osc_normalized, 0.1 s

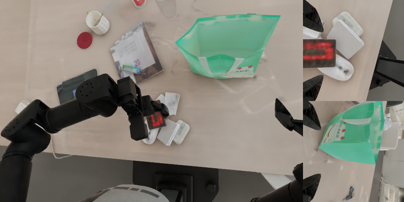R 381 -441 216, 76 32 -57, 39 -92 1, 92. L 281 -2 78, -36 -9 -93, -28 96 1, 92. Camera 297 -200 851, 8 26 -96, 2 -96 -26

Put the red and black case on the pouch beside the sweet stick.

[0.000, 0.000, 0.000, 0.000, 0.000, 0.000, -1.00, 0.005, 0.002, -0.038, 0.000, 0.000, 0.000, -1.00]
